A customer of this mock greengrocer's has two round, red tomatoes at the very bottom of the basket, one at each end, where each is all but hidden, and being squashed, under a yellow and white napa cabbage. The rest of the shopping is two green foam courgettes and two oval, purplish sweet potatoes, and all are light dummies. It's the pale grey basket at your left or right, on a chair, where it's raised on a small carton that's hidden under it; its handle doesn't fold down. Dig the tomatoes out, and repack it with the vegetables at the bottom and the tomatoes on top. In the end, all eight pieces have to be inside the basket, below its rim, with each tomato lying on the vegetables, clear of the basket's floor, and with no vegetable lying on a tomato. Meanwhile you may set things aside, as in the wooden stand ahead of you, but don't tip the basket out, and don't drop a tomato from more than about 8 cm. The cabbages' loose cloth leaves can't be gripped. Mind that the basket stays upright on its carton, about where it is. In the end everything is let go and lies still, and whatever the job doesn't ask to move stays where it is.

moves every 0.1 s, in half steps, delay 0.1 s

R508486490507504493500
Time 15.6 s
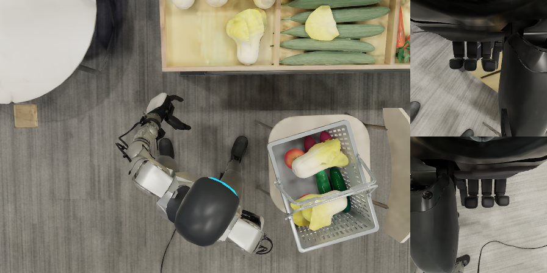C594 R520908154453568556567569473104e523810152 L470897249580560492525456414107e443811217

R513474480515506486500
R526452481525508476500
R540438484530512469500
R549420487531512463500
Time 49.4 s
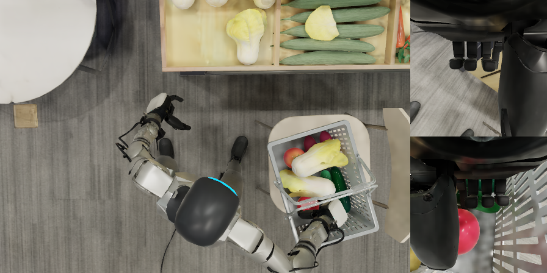C594 R584873166460588526589532532083e552784144 L470897249580560492525456414107e443811217

R492508498
R494508499
R496506501
R497504499498496501460
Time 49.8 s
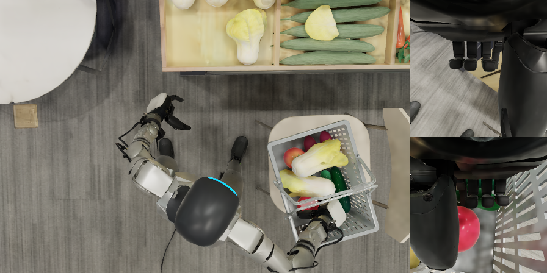C594 R583874166459588526589532532083e551784144 L470897249580560492525456414107e443811217

R497502499498496501460
R496502501498496501460
R496502501498496501460
R496502501498498501460
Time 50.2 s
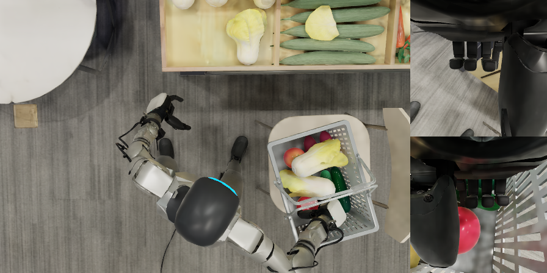C594 R583874166459588525589532533070e551785144 L470897249580560492525456414107e443811217

hold
hold
hold
hold
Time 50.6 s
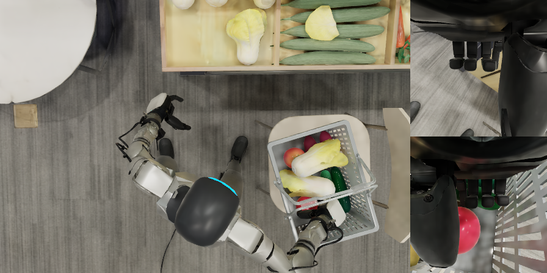C594 R583875166458588524589533533070e552784144 L470897249580560492525456414107e443811217

hold
R502490496498496497490
R505480492494494494490
R508466490492490491490
R516454492488488486490
R523448499489486483490
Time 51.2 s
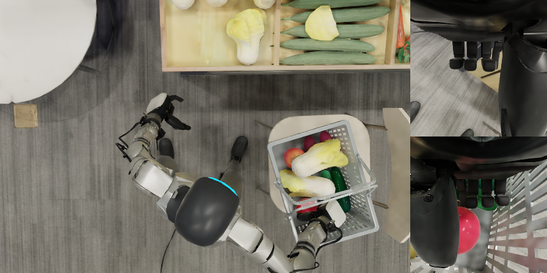C594 R583870163461590516588532536070e552779143 L470897249580560492525456414107e443811217

R527448504491486482490
R529452508490486480490
R533454510490484478490
R538458511492482477490
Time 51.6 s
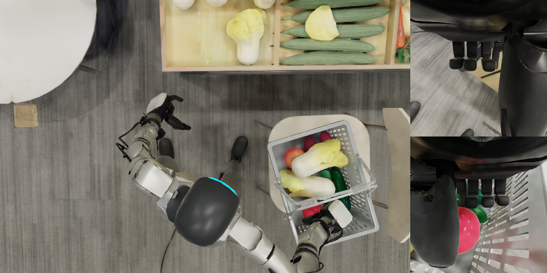C594 R586862163469595506587526542070e554772143 L470897249580560492525456414107e443811217

R544460509493480474490
R544468509494480476490
R543476508497482478490
R541482504499484479490
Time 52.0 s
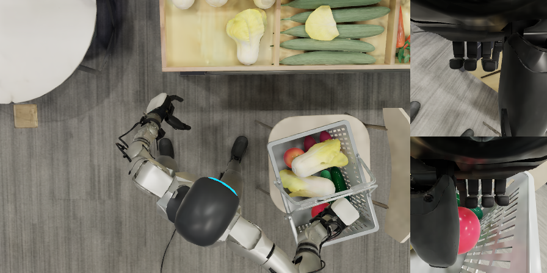C594 R592858164481598501584516551070e555770144 L470897249580560492525456414107e443811217

R531486499497488485490
R531490499499488484490
R533494503501486483490
R537494502501484480490
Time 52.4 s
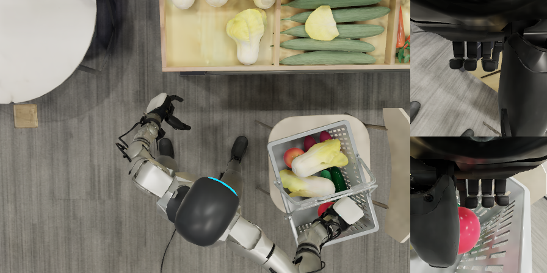C594 R597857165489599499581509558070e555770143 L470897249580560492525456414107e443811217

R525496502502488484490
R521502503502488484490
R520506506502488484490
R523508502501486483490
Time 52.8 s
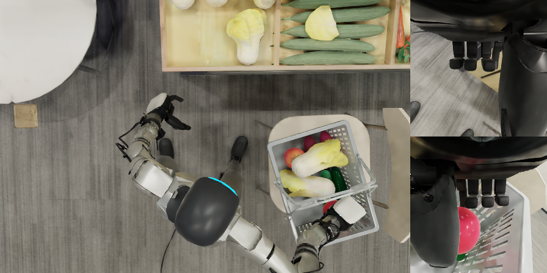C594 R600858166497600501577502564070e554773143 L470897249580560492525456414107e443811217

R521504499500488486490
R516504499500490488490
R514506503500492488490
R512508504500492488490
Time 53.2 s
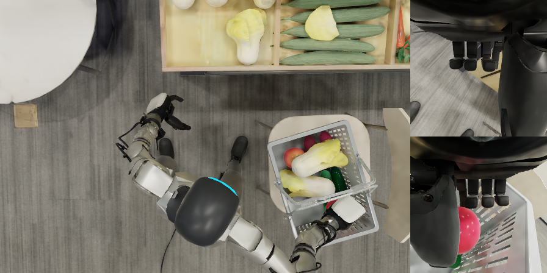C594 R602860166504600502573496568070e553777142 L470897249580560492525456414107e443811217

R512506500498492489490
R513504498498492489490
R512502500499494491490
R510502501499494491490
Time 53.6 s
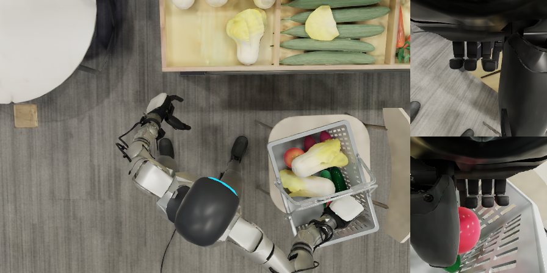C594 R603862167508600502570493571070e552780143 L470897249580560492525456414107e443811217

R509500499500496493490
R511500498498496494490
R511500498498498494490
R510502501
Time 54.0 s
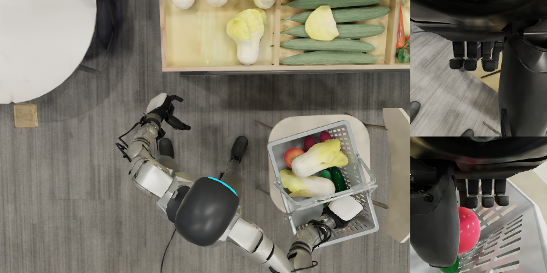C594 R603863167511599501568492573070e552782143 L470897249580560492525456414107e443811217

R507502500499498496490
R507502500
R507502500499496496490
R506502498
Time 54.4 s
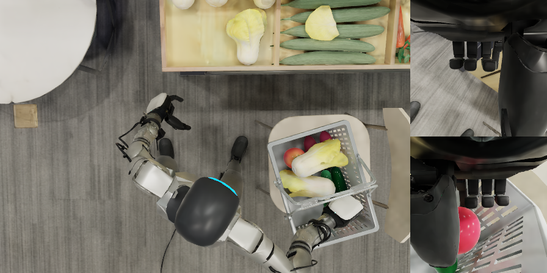C594 R605864167513599501567491574070e552783143 L470897249580560492525456414107e443811217

R504504499
R504504499499498498490
R504504499498496497490
R502506499
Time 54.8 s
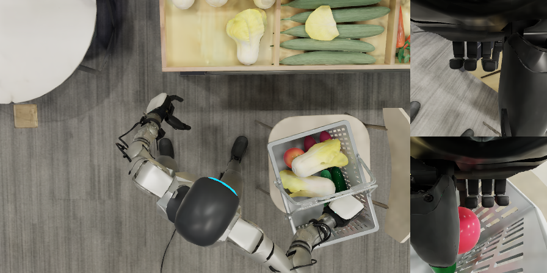C594 R605864167514599501566490575070e551784144 L470897249580560492525456414107e443811217

R502506499
R502506499
R499504498
R498504497
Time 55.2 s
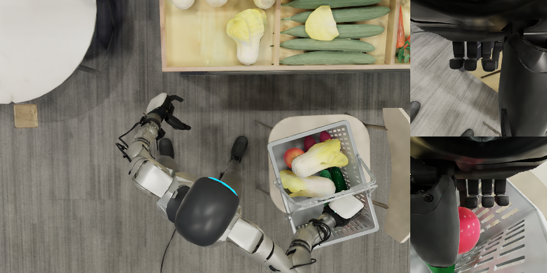C594 R606864167516599501565489575070e551785144 L470897249580560492525456414107e443811217

R496504498
R498504497
R496504498
R496504498
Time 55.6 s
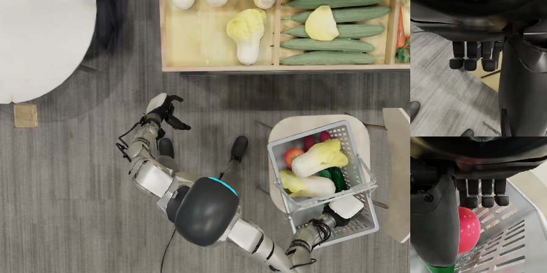C594 R606865167516599501565489576070e551785144 L470897249580560492525456414107e443811217

R497502499
R499502498
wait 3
R499502498500500500524
R499502498500500500524
R499502498500500500518
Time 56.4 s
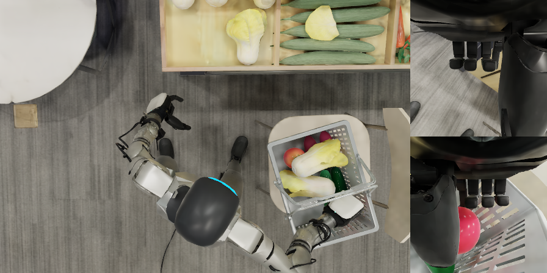C594 R606865167515599501565489575077e551785144 L470897249580560492525456414107e443811217

R500498500499500498506
R507492500
R511490502
R508492502
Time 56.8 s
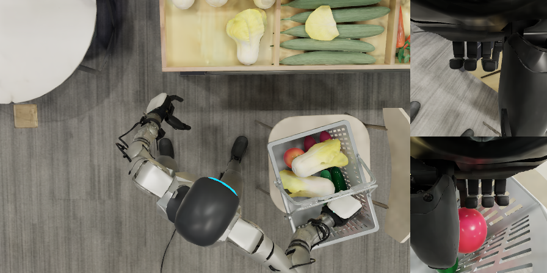C594 R605866167514599500565491575079e551785144 L470897249580560492525456414107e443811217

R504480502504494499500
R501468502508492502500
R492458505514488507500
R487452513519486511500
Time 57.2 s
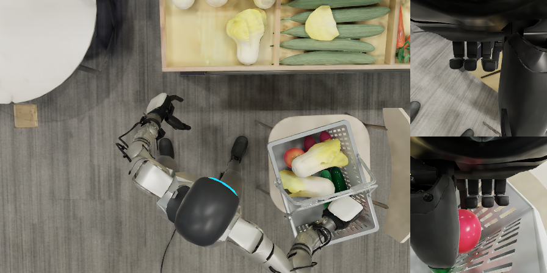C594 R605861165513599502561490579079e552780142 L470897249580560492525456414107e443811217

R481452519521484515500
R476458525525482517500
R473470527525484517513
R474478526523486516513
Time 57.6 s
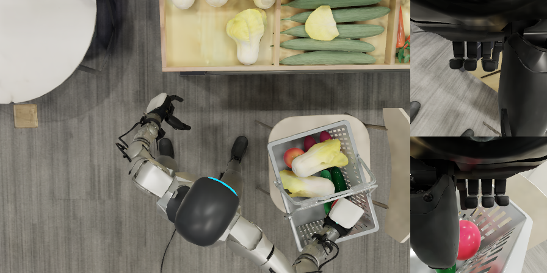C594 R600854167503599514552486584084e553772141 L470897249580560492525456414107e443811217

R478482521519488514508
R479486519519488514500
R477492515518490512500
R475494514516490513500
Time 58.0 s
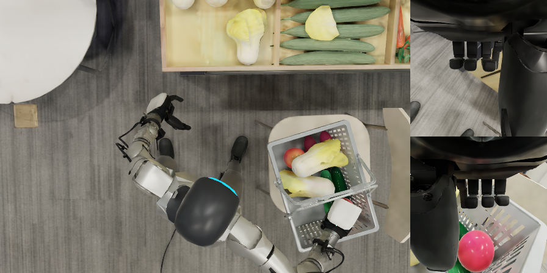C594 R596852170494597525546481587088e553771141 L470897249580560492525456414107e443811217

R476498511513492513500
R474500512513492513500
R473500513513492513500
R471500514513492513500
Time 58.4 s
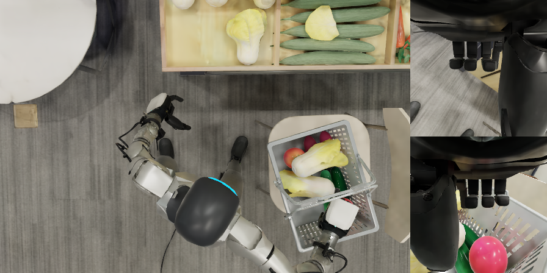C594 R591851173485594532542477588088e553772141 L470897249580560492525456414107e443811217

R473500513512492514500
R471500514512492514500
R472500516512492514500
R472500516513492513500
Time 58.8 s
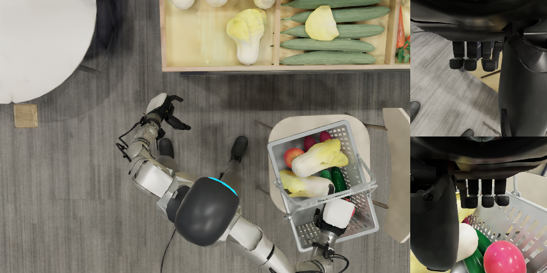C594 R587850177476590537537474589088e553774142 L470897249580560492525456414107e443811217

R473500517513492513500
R479502511509494511500
R480500513508494509500
R480498518508494509500
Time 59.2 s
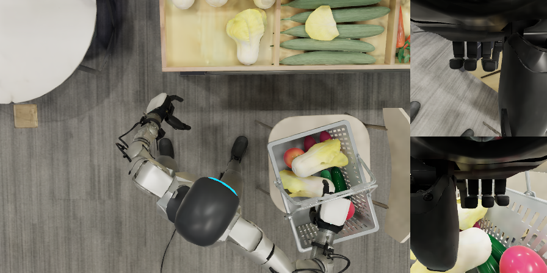C594 R583850180469586540534470589088e553777143 L470897249580560492525456414107e443811217

R479498523509492511500
R482498524509494511500
R481498519508494509500
R485498517507496507500
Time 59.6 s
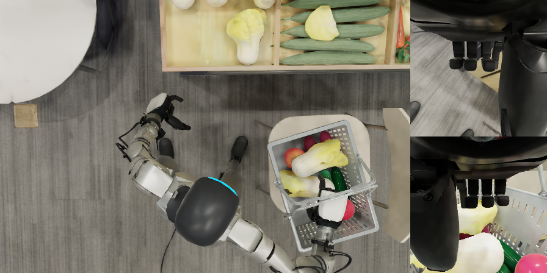C594 R580850184463583542530468590088e554779144 L470897249580560492525456414107e443811217

R489498519506496506500
R493498519505496504500
R496498519505496504500
R495500518
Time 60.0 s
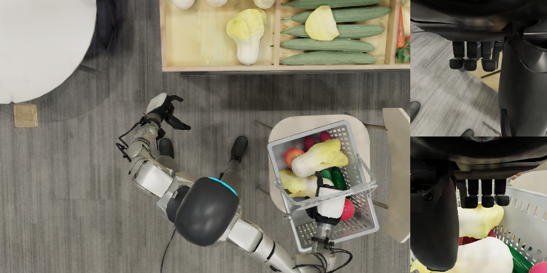C594 R578850187460581542526466590088e554780145 L470897249580560492525456414107e443811217

R495500515504498502500
R496498517
R498498516504498502500
R497498514
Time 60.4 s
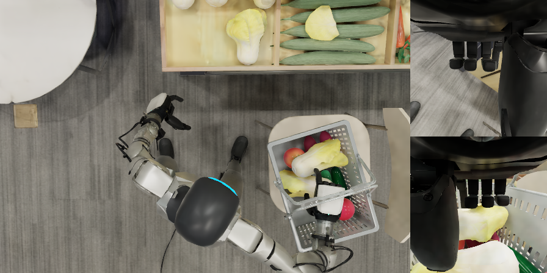C594 R577850189458580542525465591088e555781146 L470897249580560492525456414107e443811217

R499498513504500502500
R499498513
R497496514504500502500
R499498513
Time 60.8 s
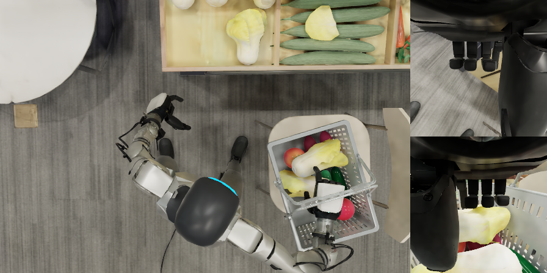C594 R577850190458580542524465591088e555782147 L470897249580560492525456414107e443811217

R497496514506498501500
R499496513
R499498510
R499496510
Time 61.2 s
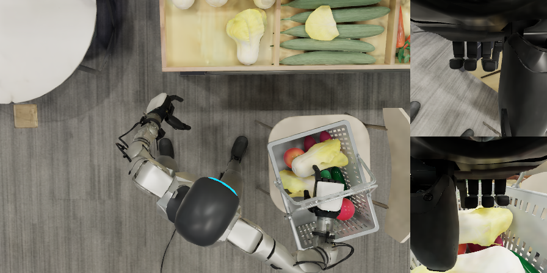C594 R577850191457580542522464591088e555782147 L470897249580560492525456414107e443811217

R498496511
R499496513504500502500
R503494515
R503494512
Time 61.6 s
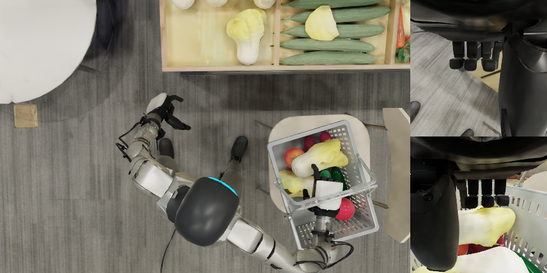C594 R577850192457580542521464591088e555782148 L470897249580560492525456414107e443811217

R499496510
R498496511504500502500
R500494512
R501494509
